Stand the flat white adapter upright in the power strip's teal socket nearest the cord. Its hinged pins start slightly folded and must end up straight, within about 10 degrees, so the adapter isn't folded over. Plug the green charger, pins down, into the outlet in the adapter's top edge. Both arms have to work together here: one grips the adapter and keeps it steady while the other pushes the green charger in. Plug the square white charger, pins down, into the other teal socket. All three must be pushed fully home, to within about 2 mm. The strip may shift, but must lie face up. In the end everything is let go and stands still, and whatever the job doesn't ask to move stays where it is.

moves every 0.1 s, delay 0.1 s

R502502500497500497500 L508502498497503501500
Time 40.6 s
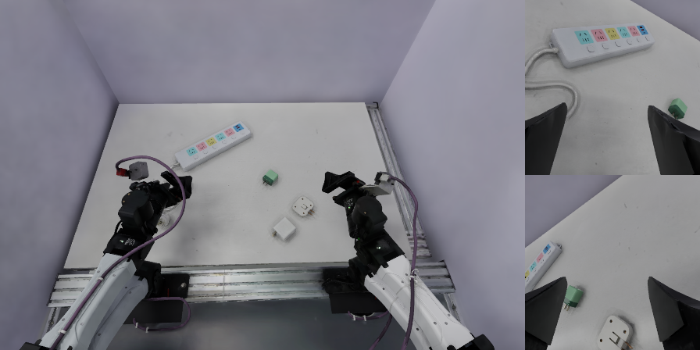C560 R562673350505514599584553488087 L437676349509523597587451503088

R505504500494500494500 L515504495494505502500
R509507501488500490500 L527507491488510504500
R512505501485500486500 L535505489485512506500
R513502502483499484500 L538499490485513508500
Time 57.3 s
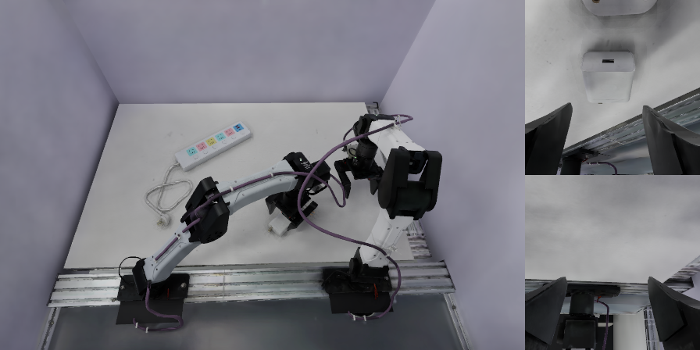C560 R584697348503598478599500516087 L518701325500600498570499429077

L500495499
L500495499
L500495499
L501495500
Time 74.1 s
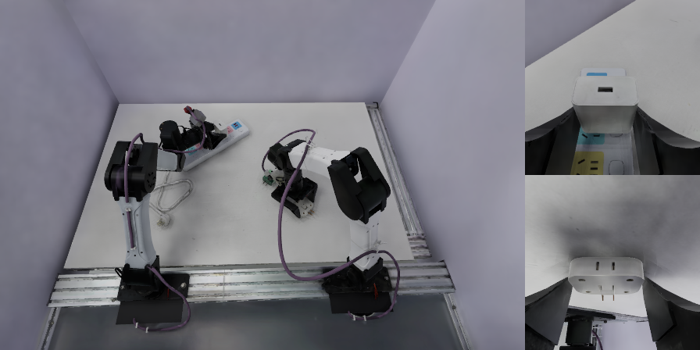C560 R539712341515598485567501574070 L464693413579502561561500421054

R499500500500500500460 L498509500502500506490
R499500499500500500460 L499508500500500504490
R500500500500500500460 L500505499498500501490
L500505499
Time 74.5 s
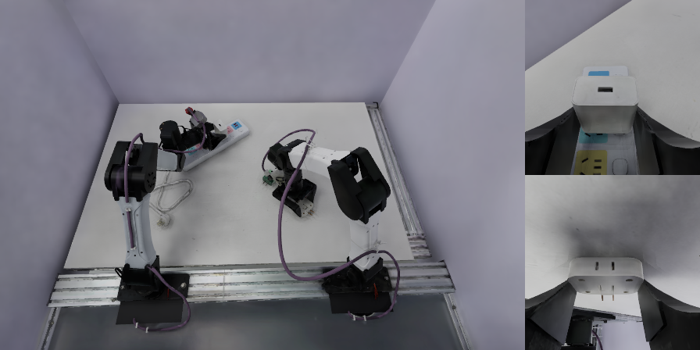C560 R539712341515598485567501574065 L464694413579503561561504421054

L500504499
L500504499
L500505499
L500504499
L500504499
L500504499
L500504499
L500502500
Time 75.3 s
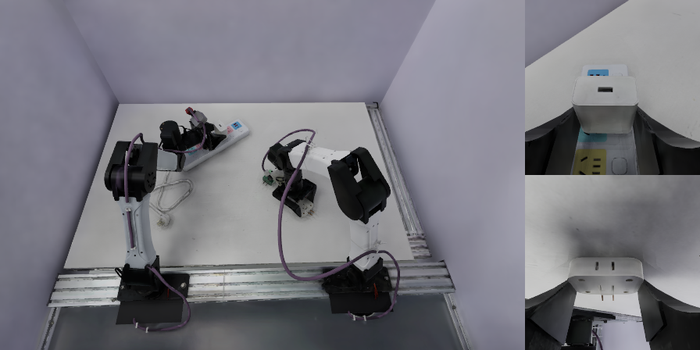C560 R539712341515598485567501574065 L463694413579504561561503421054

hold
hold
hold
hold
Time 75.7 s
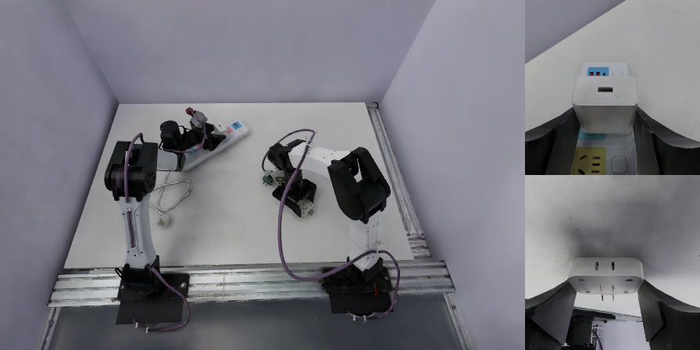C560 R539712341515598485567501574065 L463695413579505561561502421054

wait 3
L500502500499500500490
L500505500
L500505500
L500505500
L500504500
L500503500
L500503500
hold
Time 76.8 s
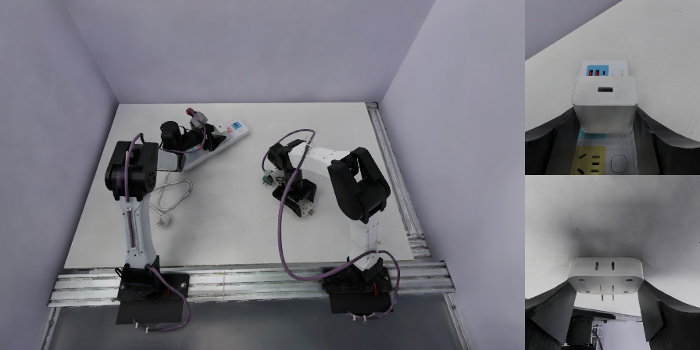C560 R539712341515598485567501574065 L463696413579505561561501421054

hold
hold
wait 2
L499503499501500497490
L499508499502500495490
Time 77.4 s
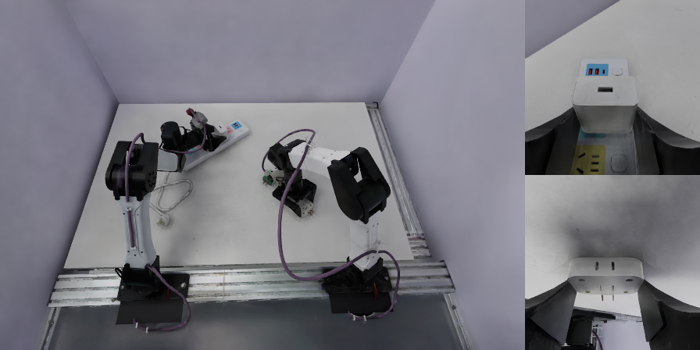C560 R539712341515598485567501574065 L463697413579505561561501421054

L498517497498500495490
L498523494493500496490
L498524493491500498490
L498523493490500499490
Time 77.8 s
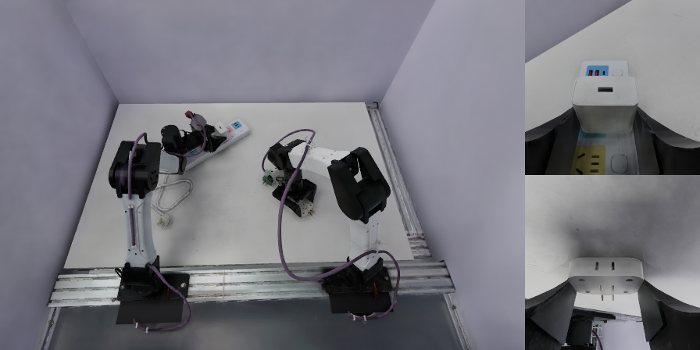C560 R539712341515598485567501574065 L463697413579500561561502421054

L498523493490500499490
L498523493490500499490
L498523493490500499490
L498523493490500499490
L498523493491500500490
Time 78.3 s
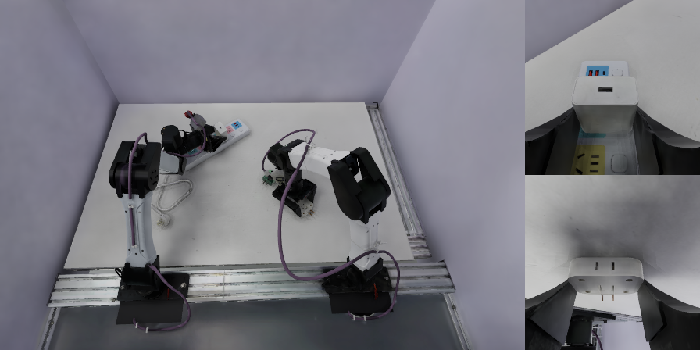C560 R539712341515598485567501574065 L463697413579500561561501421054

L498522493491500500490
L499522493491500500490
L499521493491500500490
L499520494492500500490
L499520494492500500490
L499520494492500500490
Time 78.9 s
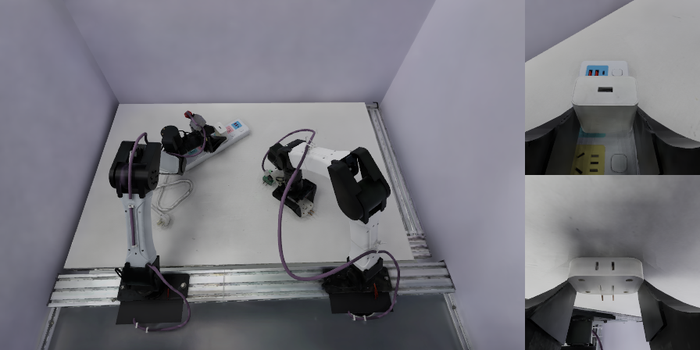C560 R539712341515598485567501574065 L463697413579499561561501421054

L499520494492500500490
L499535490486500500490
L499549485480500501490
L499552484479500501490
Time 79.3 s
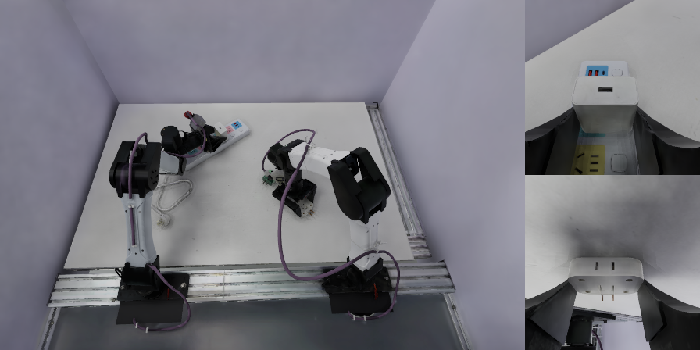C560 R539712341515598485567501574065 L463697413579499561561501421054

L499556483477500501490
L499560481475500501490
L499555482475500501490
L499555482474499501490
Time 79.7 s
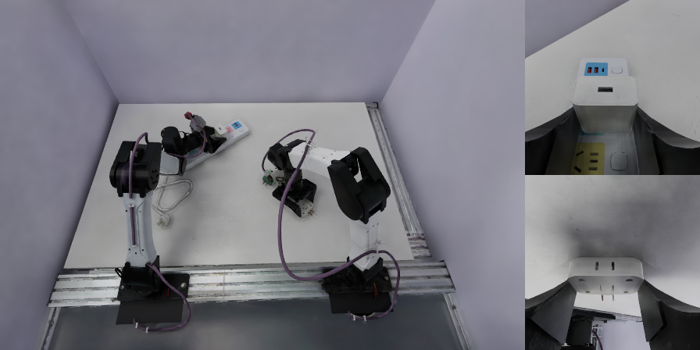C560 R539712341515598485567501574065 L463699413579500561561500421054

L499555482474499501490
L499555482474499501490
L499556481474500501490
L499555481474500501490
L500540486482500501490
L500525491489500501490
L500510495495499501490
L500495499501499500490
L499496499
L500498498
L500498498
L500498498
L500498498
L500498498
L500498498
L500498498
L500498498
L500498498
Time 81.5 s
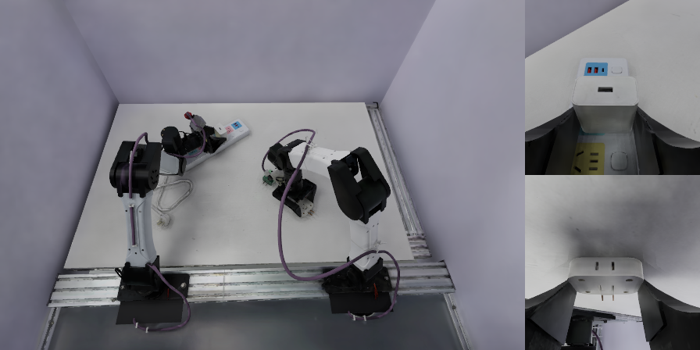C560 R539712341515598485567501574065 L463699413579500561561500421054

L500498499
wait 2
R498491501 L500490501503500500490
R496482502 L501482502506500500490
R491468505506500503490 L501483503506501500490
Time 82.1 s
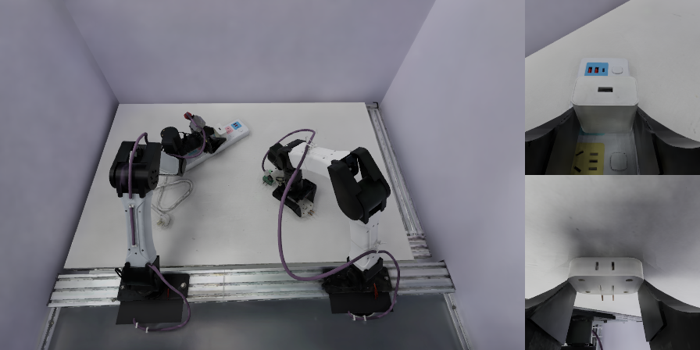C560 R539712341515598485567501574065 L463699413579500561561500421054

R487456508512499506490 L501483503506501500490
R488459506512499506490 L501483503506501500490
R482453509517499509490 L501483503506501500490
R477454513520499510490 L501483503506501500490
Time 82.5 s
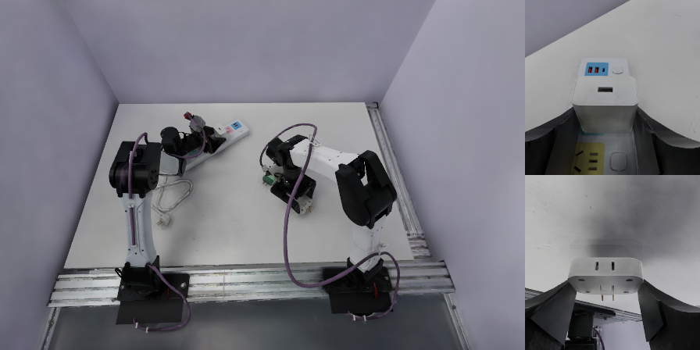C560 R536704342511599491566499575065 L463699413579500562562500421054

R480463512517500508490 L501483503506501500490
R472466517519500510490 L501484503506500500524
R466470522521501511490 L501484503506500500524
R465473523520501511490 L500484503506500500523
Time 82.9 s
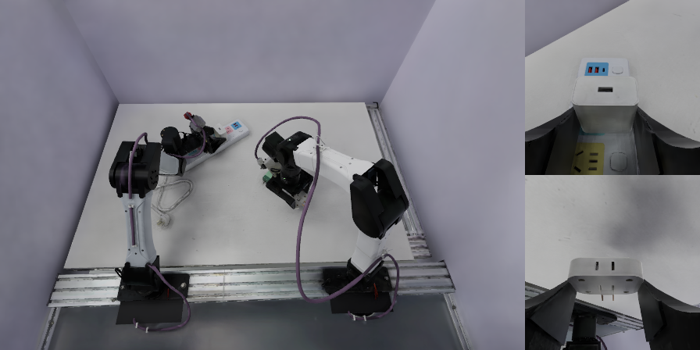C560 R531696343504600503565495576065 L463698413579500562562499421065

R459472526522501513490 L501486503505500500500
R455471530523501514490 L500491503504500500500
R454472530524501514490 L501495502503500500500
R450471531524502515490 L496496498
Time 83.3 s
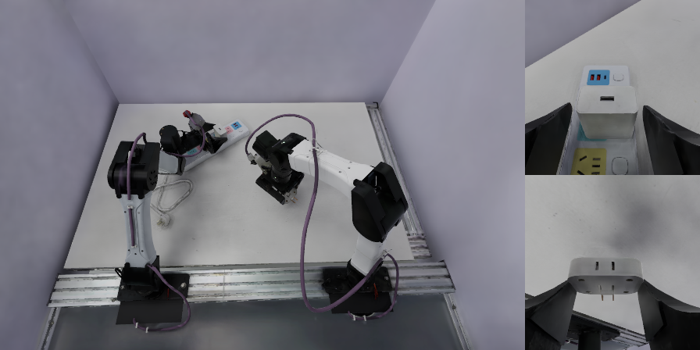C560 R521694346497599515564490576065 L463695413579498562562502421077

R448471532524502516490 L491496494
R448470533524503517490 L488497491
R447470534524503518490 L480498484500500502500
R446472534523503518490 L474501478498500503500
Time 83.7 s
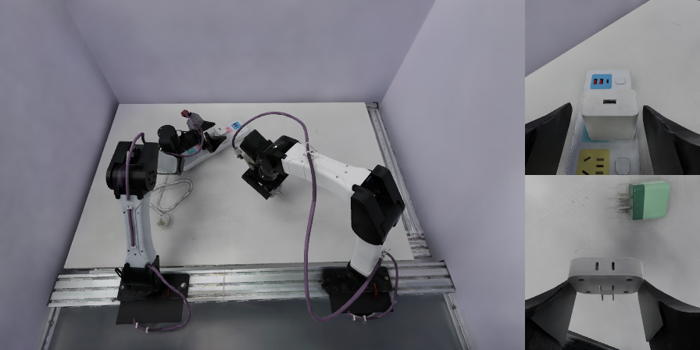C560 R509690351487594530565485575065 L461693413578496562562504422077

R446472534522503517490 L472503475497500503500
R444472535522503518490 L469505473496500505500
R443473535522503518490 L469510472494500507500
R444472533522503519490 L470514471492501508500
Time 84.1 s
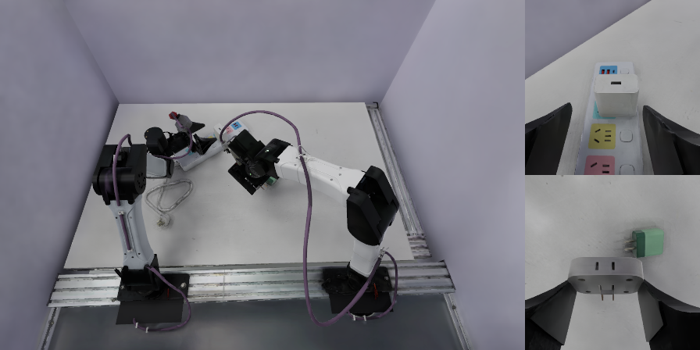C560 R496687356476587543566482573065 L452689407577498564564506423077

R443469534522503520490 L468517470490501509500
R442466534522503521490 L467521468489501509500
R442464534522503521490 L468524467487501508500
R441463535522504522490 L468526466486502508500
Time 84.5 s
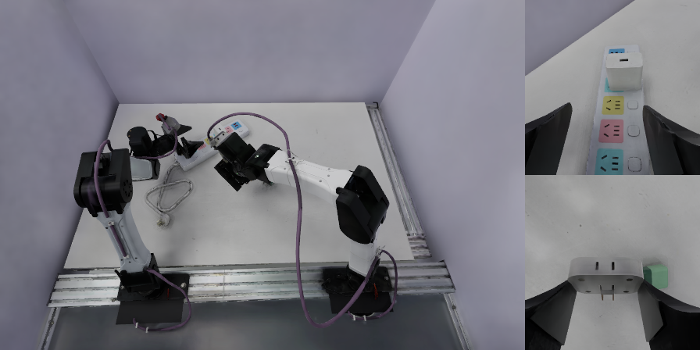C560 R484686361467578553568480571065 L441687401575505566565511425077

R441462534522504523490 L469527464485503507500
R443461533521504523490 L471528463484504506500
R444459535521503524490 L471529461483504504483
R444456537521503526490 L472528459482505503483
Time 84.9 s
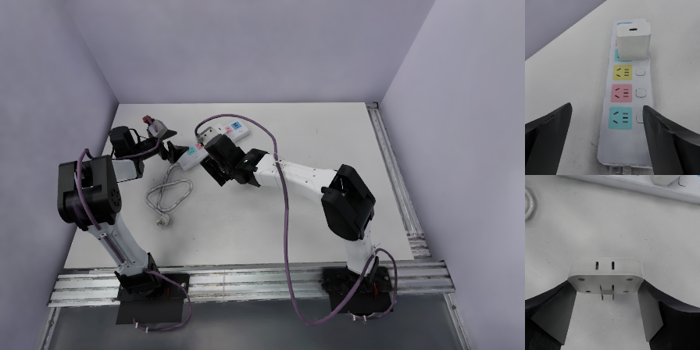C560 R470685367458566562570480569065 L429688395573516567566512426075

R447456537521503525490 L474524462483506501487
R449456540521503526490 L479517467486506499500
R451455542521503526490 L485512471488506496500
R455455541521502526490 L493510472490506494500
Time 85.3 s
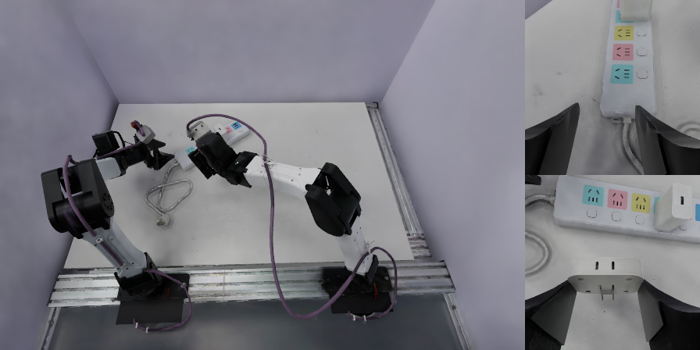C560 R458683375450552569573483566065 L418692388571527565566507425061

R458457544521502527490 L499508478492506494500
R460459547522502528490 L504505484494505494500
R466458541520502526490 L507503488496505494500
R470466541521502528490 L507503491497504494500
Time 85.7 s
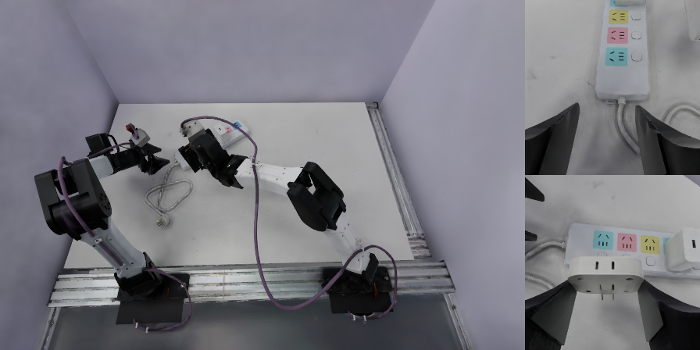C560 R447685383443536574575488564065 L415694384572531562564503424061

R475471538521501529490 L507502492497504494500
R478468532520500527490 L506501493497503494500
R482472526517500523490 L505502494497503495500
R485468521515500519490 L503502496498502496500
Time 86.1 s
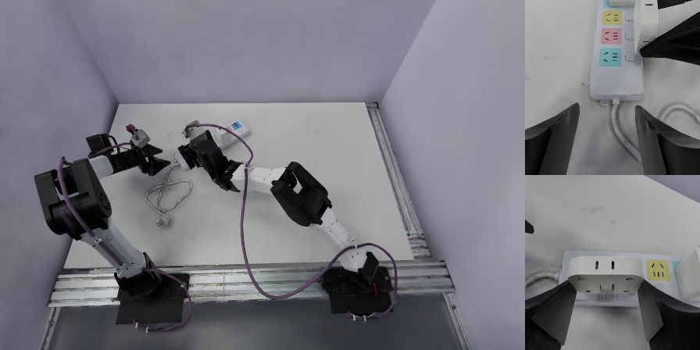C560 R441692391440521577578492562065 L417693382574529560563501422061

R485464519514500518490 L501503497498501497500
R487465518513500517490 L500505498
R490468516511500514490 L500506499
R492470515510500513490 L500506500
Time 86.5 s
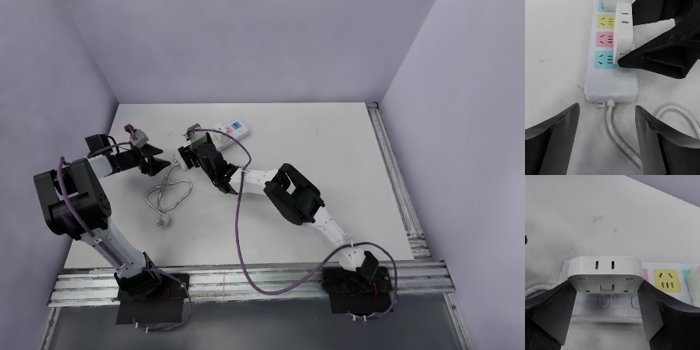C560 R438695394439513578578495562065 L417693382576528559561499421061

R494470514509500511490 L500505501
R494472513509500511490 L500502501
R495474512508500510490
R495477512508500509490
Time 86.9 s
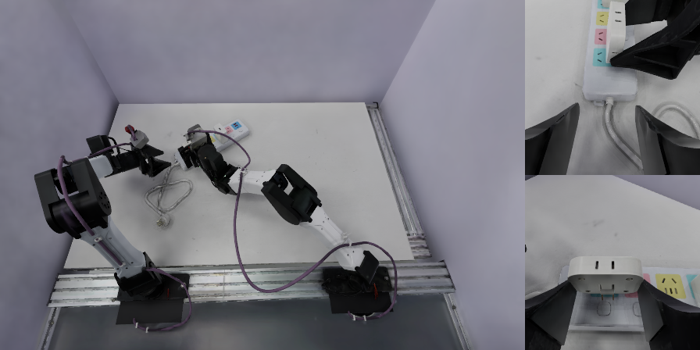C560 R437695396438510578578496562065 L417694381576528558561497421061

R496479511507500508490
R497478510507500507490
R498479509506500507490
R498479509506500506490
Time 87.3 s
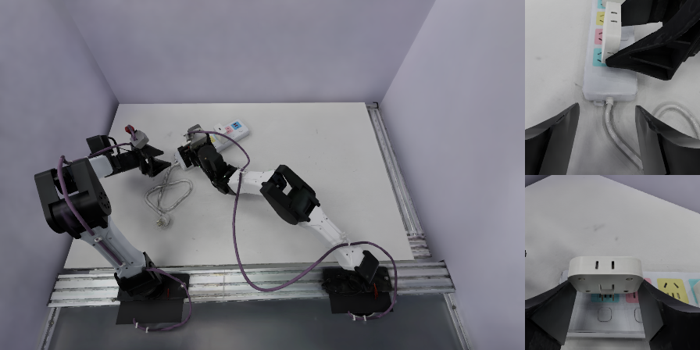C560 R436695396438507578578497562065 L417694381576528558561497421061

R498479509506500506490
R498479508506500506490
R499479508506500506490
R499479507505501506490
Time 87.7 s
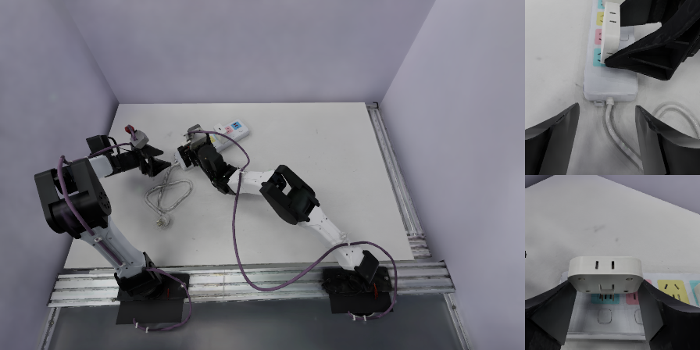C560 R436695397438507578578497562065 L417694381576528559561498421061

R499479506505501505490
R498481504504500505490
R499486501503500503490
R500493500
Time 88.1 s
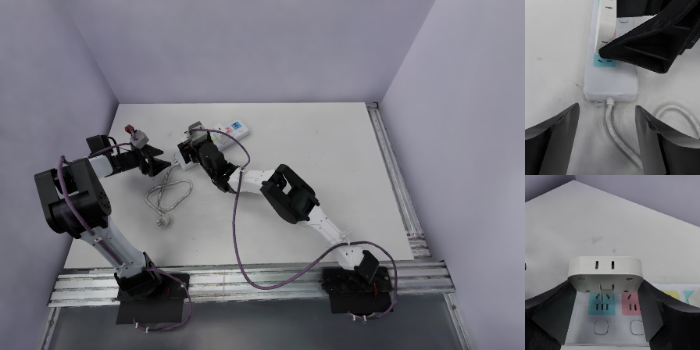C560 R436691399438501579579498562065 L417694382576528559562498421061

R500498499
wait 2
R499502496
R498504494
R498506492
R498507492499500501490
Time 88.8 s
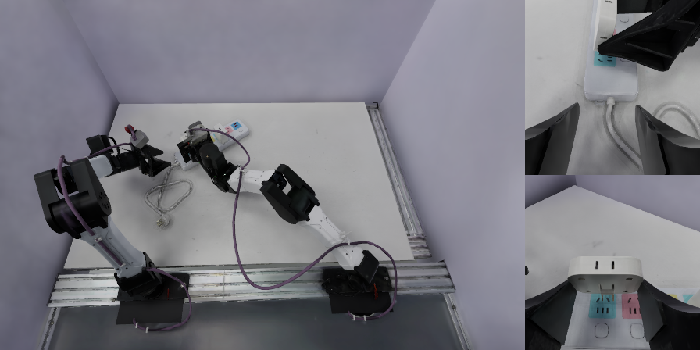C560 R435690399438500579579498562065 L417694382576528559562498421061

R499511493
R499515492
R499519491
R499521492
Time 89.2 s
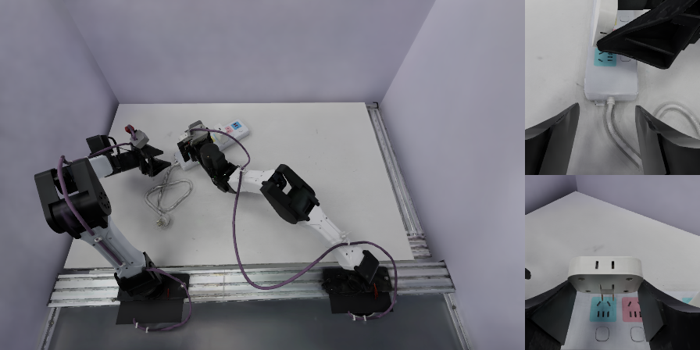C560 R435689399438497579579499562065 L417694382576528559562498421061

R499521492498500498490
R499521492497500498490
R499521492497500497490
R499522492497500497490
